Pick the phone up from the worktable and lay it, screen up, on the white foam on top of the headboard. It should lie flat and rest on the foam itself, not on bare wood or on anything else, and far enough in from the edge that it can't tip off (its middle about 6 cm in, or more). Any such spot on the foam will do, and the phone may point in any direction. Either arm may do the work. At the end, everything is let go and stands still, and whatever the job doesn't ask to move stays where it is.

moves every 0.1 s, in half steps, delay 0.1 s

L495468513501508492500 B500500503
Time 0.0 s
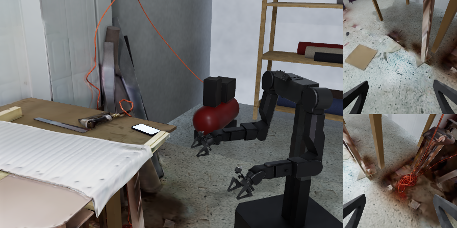C520 R534756782418554480468487594099e643732826 L578756657423554466468514594100e691731688

L490436528503518486500
L475384536500524494500
L466360537496524494500
L464360549496524494500
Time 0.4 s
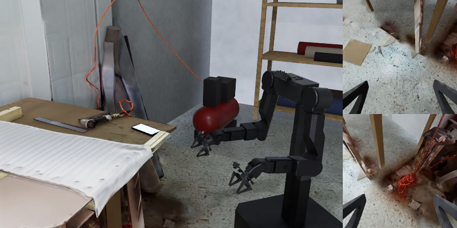C520 R534756781418554480468487594099e643732826 L578744663430567477481513597100e687730685

L467368556498524495500
L469374557498524493500
L469378559498524493500
L467380565498526493500
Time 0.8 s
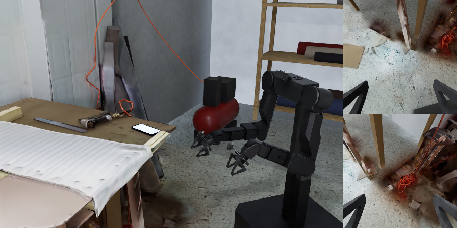C520 R534756781418554480468487594099e643732826 L572721675436576490499513599100e671724677

L467384571499526491500
L464388579501524492500
L467392577496526492500
L481402548482526485500e406272321
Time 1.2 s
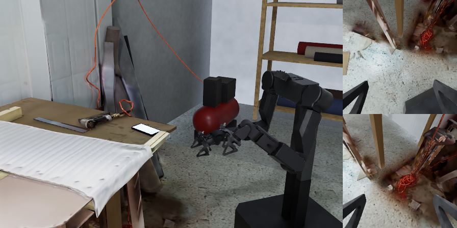C520 R534756782418554480468487594099e643732826 L566704690441581505514504599100e655707664

L478402556484526486500e400288399
L474406569489526488500
L474418574496524486500
L470428572497520484500e421360514
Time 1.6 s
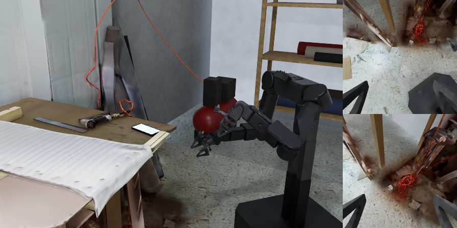C520 R534756781418554480468487594099e643732826 L563685702451587512531504595100e638670646

L464420578497520484500e421360531
L462416578496522486500
L460422577499520485500
L473460546499510491500e463428538
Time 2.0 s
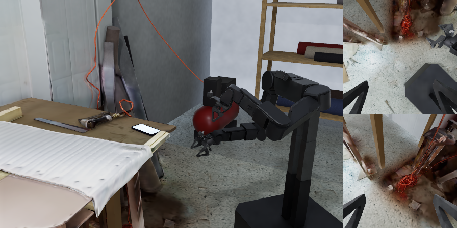C520 R534756781418554480468487594099e643732826 L557669719465591520546498589100e626649651

L483486511e486464514
L499508497
L501514498
L500510500
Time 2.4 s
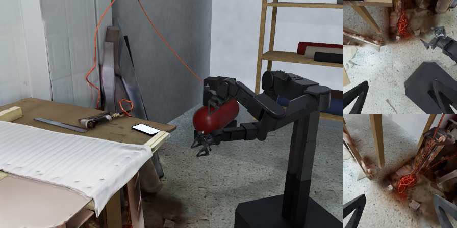C520 R534756781418554480468487594099e643732826 L555665721464591519547500588100e622642655

L501512498
L501508498
L500506500
L500506500
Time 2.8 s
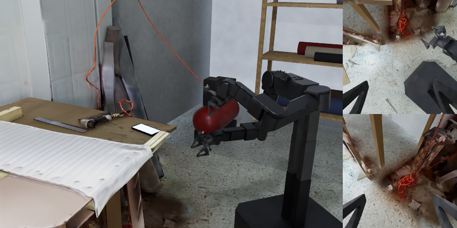C520 R534756781418554480468487594099e643732826 L555666721465592519547500588100e622642655

L500504500
hold
hold
hold
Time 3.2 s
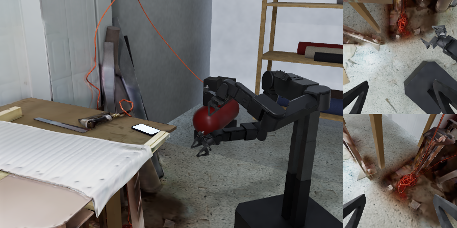C520 R534756781418554480468487594099e642732826 L555667721465592519547500588100e621642655

B505501498
B510501497
B514502495
B518503495
B520504494
B521504494
B521504494
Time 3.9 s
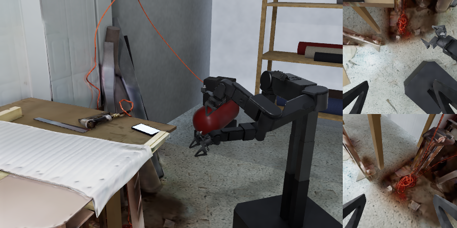C520 R529756781418554481469487594099e639732824 L550667721465592519548500588100e616642654

B521504495
B520504495
B520504494
B520504494
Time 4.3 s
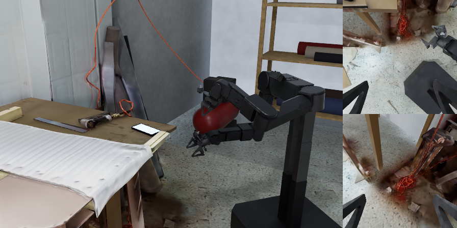C520 R525756781418554482470487595099e635732823 L545667720466592520549500587100e611642652

B520504494
B521504494
B521504494
B521504495
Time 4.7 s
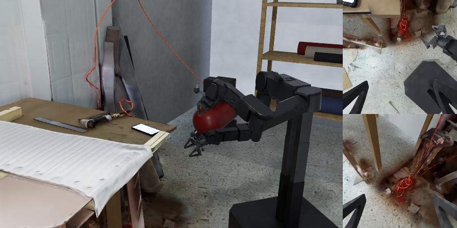C520 R521756781418554483471487595099e632732821 L540667720466592520550500587100e605642651

B521504495
B520504494
B520504494
B520504494
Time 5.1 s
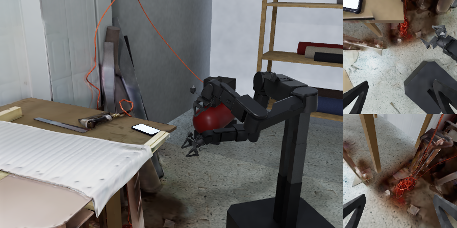C520 R517756780417554484473487595099e628732820 L535667719466592520551500586100e599642650

B520504494
B520504494
B520504495
B520504495
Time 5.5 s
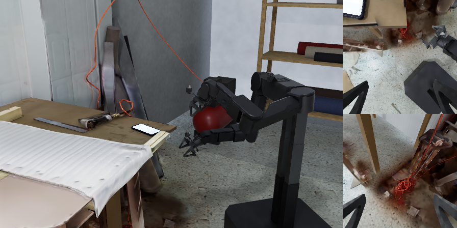C520 R512756780417554485474487596099e624732818 L530667719466592521552500585100e593642649

B521504494
B521504494
B521504494
B521504494
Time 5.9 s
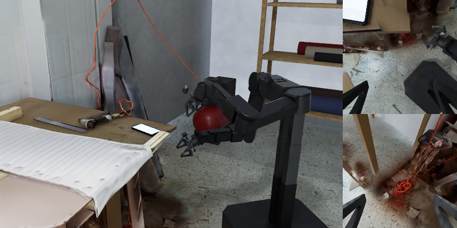C520 R508756780417554486475487596099e620732817 L525667718467592521553500585100e587642648

B520504494
B520504494
B520504495
B520504495
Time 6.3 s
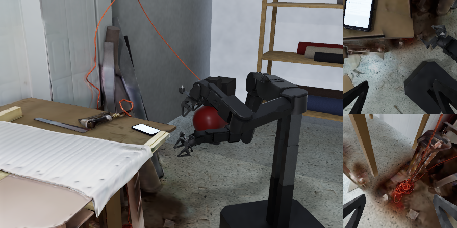C520 R503756780417554487476487596099e616732815 L520667718467592522554500584100e581642647

B520504494
B521504494
B521504494
B521504494
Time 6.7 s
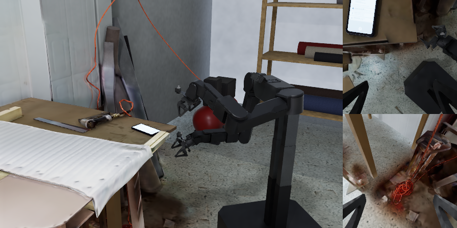C520 R500756780417554488477487596099e612732814 L515667718467592522555500584100e576642646

B521504494
B520504494
B520504494
B520504494
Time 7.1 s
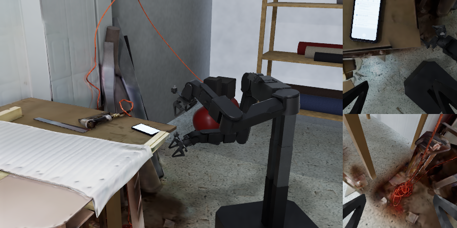C520 R495756780417554489478487597099e608732813 L510667718467592522556500583100e570642645

B520504495
B520504495
B520504494
B520504494
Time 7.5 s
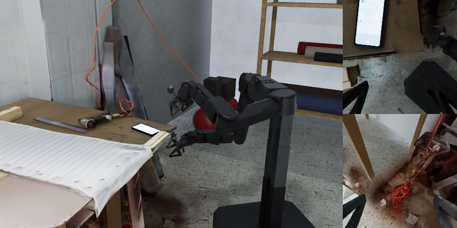C520 R491756780416554490479487597099e605732811 L505667718468592523557500582100e564642644

B520504494
B521504494
B521504494
B521504494
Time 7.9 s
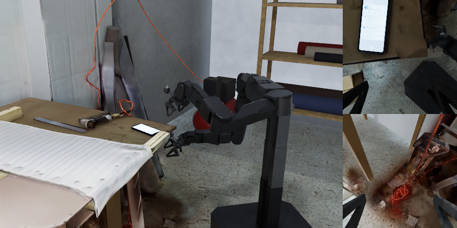C520 R486756780416554491481487597099e600732810 L499667718468592523558500581100e557642643

B521504495
B520504495
B520504494
B520504494
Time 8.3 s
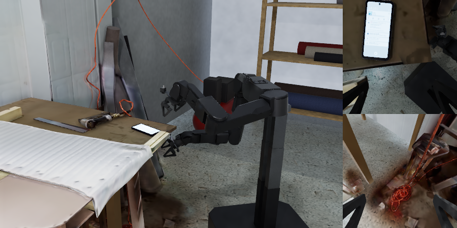C520 R482756780416554491482487597099e597732809 L495667718468592524559500581100e552642643

B520504494
B520504494
B520504494
B520504494
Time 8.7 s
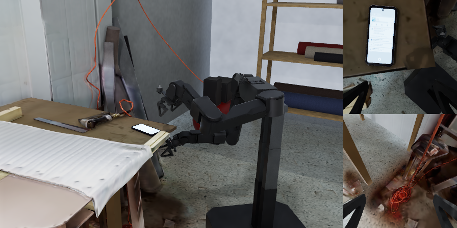C520 R478756781416554493483487598099e593732808 L490667718469592524560500580100e546642642

B520504495
B520504495
B521504495
B521504494
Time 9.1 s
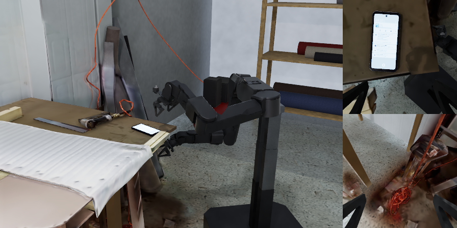C520 R473756781416554494484487598099e588732807 L484667718469592524561500579100e539642642

B521504494
B521504494
B520504494
B520504494
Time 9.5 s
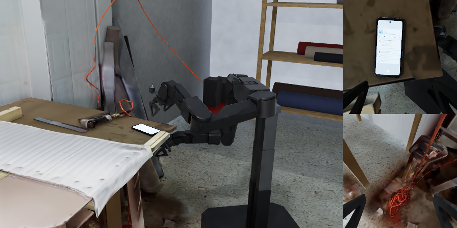C520 R469756781416554495485487598099e584732806 L479667718469592525562500579100e533642641

B520504494
B520504494
B520504495
B520504495
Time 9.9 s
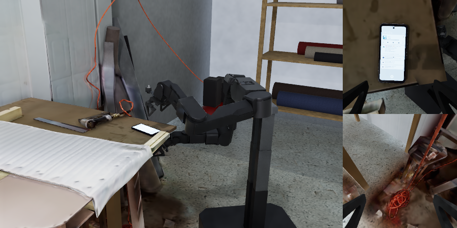C520 R465756782416554496487487598099e580732805 L474667718469592525563500578100e527642641

B520504494
B520504494
B521504494
B521504494
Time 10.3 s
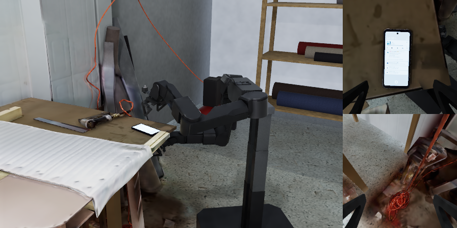C520 R461756782416554497488487598099e577732804 L470667718470592525564500577100e522642640

B521504494
B521503494
B520503494
B520503495
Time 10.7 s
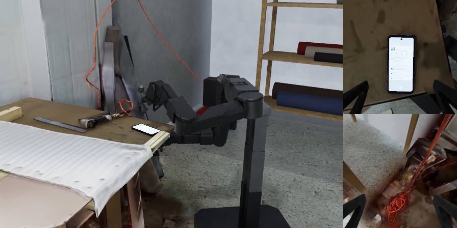C520 R456756782416554498489487599099e572732802 L464667719470592526565500576100e516642640

B515502497
B511501498
B506500499
hold
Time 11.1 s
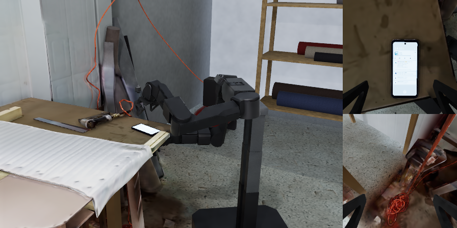C520 R454756782416554498489487599099e570732802 L461667719470592526565500576100e512643640

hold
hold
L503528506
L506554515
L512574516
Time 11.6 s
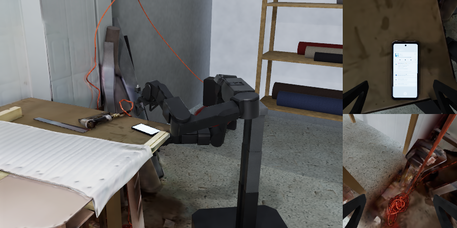C520 R454756782416554498489487599099e570732802 L460672719469592526564499577100e512643640

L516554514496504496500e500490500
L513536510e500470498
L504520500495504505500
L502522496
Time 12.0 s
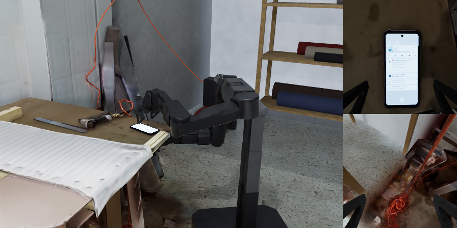C520 R454756782416554498489487599099e570732802 L462679722471592527565498576100e511643641

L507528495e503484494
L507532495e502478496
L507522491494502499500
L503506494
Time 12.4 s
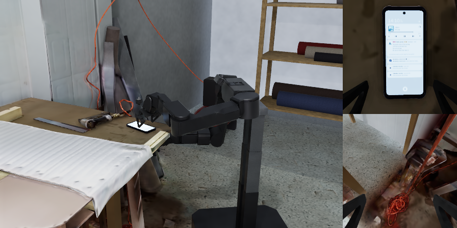C520 R454756782416554498489487599099e570732802 L462685722472592526566499575100e511642641

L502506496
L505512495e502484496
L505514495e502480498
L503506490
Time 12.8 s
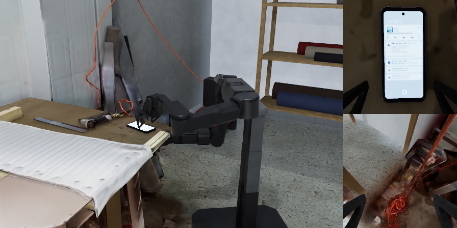C520 R454756782416554498489487599099e570732802 L462688723472592527566498575100e511641641

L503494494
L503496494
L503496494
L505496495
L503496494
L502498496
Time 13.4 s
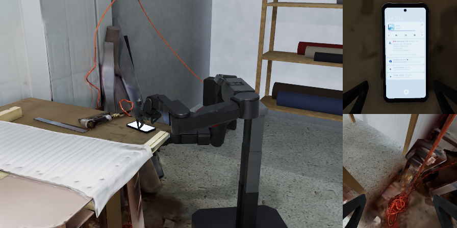C520 R454756782416554498489487599099e570732802 L462687722471592526566499575100e512640641

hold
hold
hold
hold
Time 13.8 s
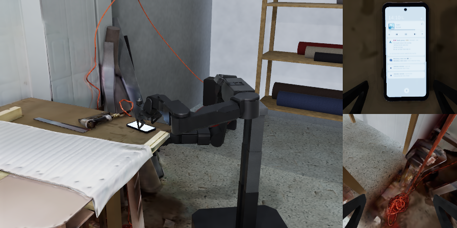C520 R454756782416554498489487599099e570732802 L462687722471592526566499575100e511640641

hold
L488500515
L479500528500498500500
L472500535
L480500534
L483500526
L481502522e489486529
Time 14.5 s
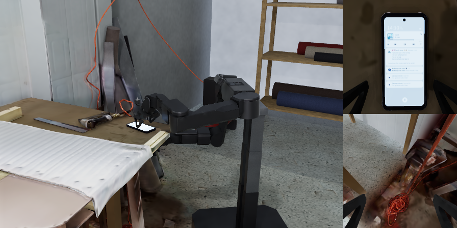C520 R454756782416554498489487599099e570732802 L459687726471592526565499576100e509638645

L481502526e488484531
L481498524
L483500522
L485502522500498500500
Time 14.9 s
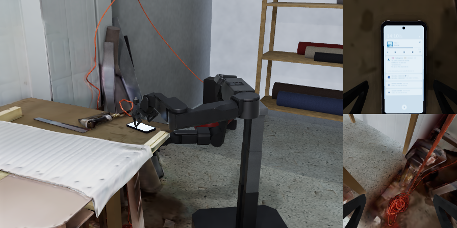C520 R454756782416554498489487599099e570732802 L456687728471592526565499576100e508637648

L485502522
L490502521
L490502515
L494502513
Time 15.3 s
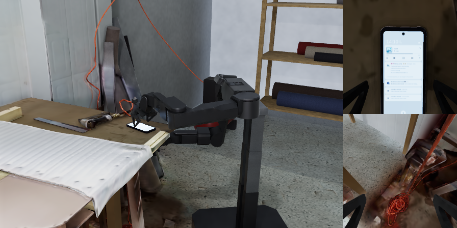C520 R454756782416554498489487599099e570732802 L455687730471592526564499576100e508637650

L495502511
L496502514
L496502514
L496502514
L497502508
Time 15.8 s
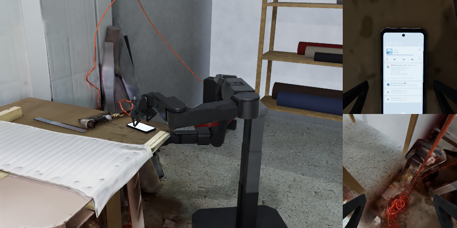C520 R454756782416554498489487599099e570732802 L455687731471592526565499576100e507637651

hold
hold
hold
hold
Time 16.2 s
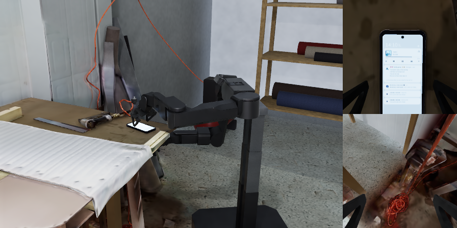C520 R454756782416554498489487599099e570732802 L455687731471592526564499576100e507637651

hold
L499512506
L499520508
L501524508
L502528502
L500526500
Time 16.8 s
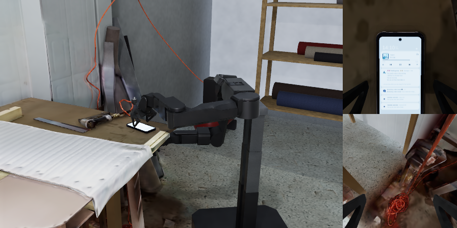C520 R454756782416554498489487599099e570732802 L454689733470592526565499576100e507638653

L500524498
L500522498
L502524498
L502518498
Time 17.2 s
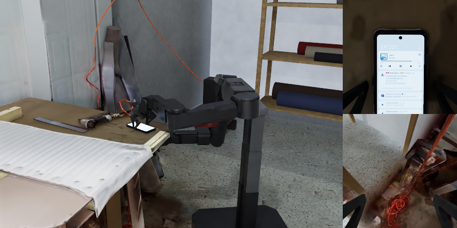C520 R454756782416554498489487599099e570732802 L454693732470592526565499576100e507640653

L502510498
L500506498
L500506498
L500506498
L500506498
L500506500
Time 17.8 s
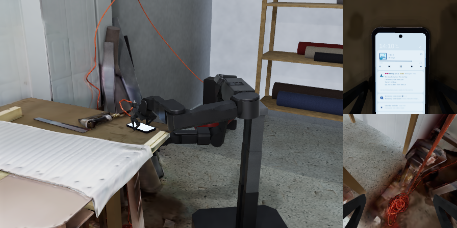C520 R454756782416554498489487599099e570732802 L454693732470592526565499576100e507641653

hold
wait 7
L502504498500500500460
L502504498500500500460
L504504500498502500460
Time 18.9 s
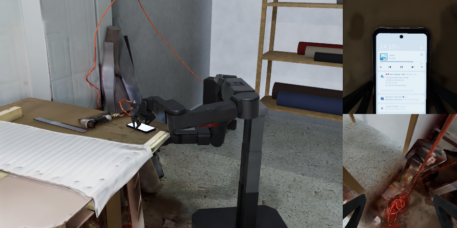C520 R454756782416554498489487599099e570732802 L454693732470592526564500576082e507641653

L504504498498502500460
L502504498498500500460
L504504498498500500460
L504504500
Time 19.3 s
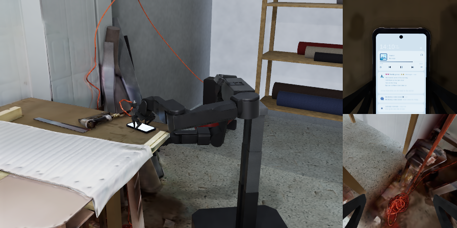C520 R454756782416554498489487599099e570732802 L454693732470592526564500576082e507640653

L504504500
L502494500
L502484498
L502454500
L500424500
L496386502
L492356503505502507490
L487352494509502509490
